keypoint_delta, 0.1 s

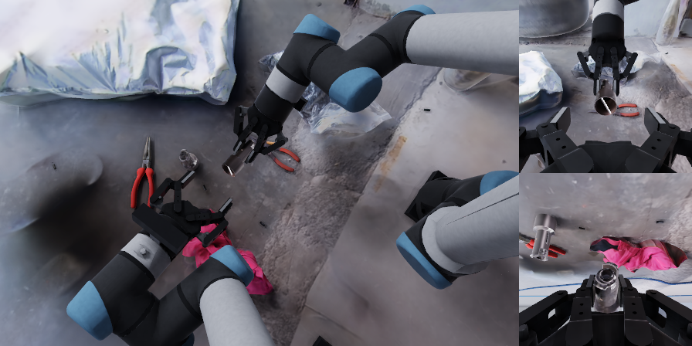R -32 690 170, -49 59 -64, 79 -1 -61, 24. L -98 628 78, 53 46 72, 81 -1 -59, 85. Camera 860, 0 98 17, 100 0 0

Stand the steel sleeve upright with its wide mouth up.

R507509509506468472468469501 L500508509504495496507495500
